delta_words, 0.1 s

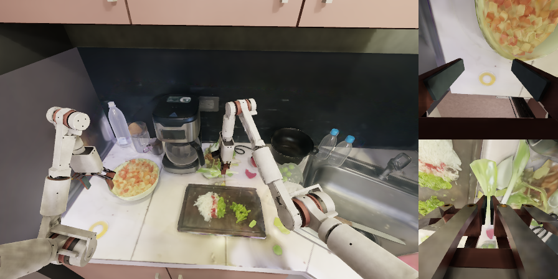R 63 611 527, -2 100 4, -16 -4 99, 6. L -408 573 409, -2 100 0, 100 2 1, 78. Base. Camera 843, 0 64 77, 100 0 0

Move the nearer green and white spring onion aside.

R left 2 up 32 near 29 tipaway 4 cw 6 tipleft 3 close 5 L right 0
